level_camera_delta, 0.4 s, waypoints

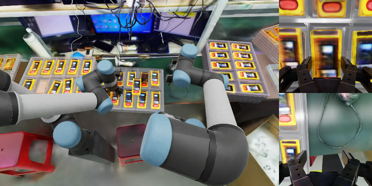R 224 786 487, 0 100 0, 100 0 -6, 68. L -168 856 454, 0 100 0, 100 0 -6, 55. Camera 925, 0 88 48, 100 0 0

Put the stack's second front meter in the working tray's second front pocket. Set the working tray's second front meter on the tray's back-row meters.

R500500500500500500499 L500520500500500500489
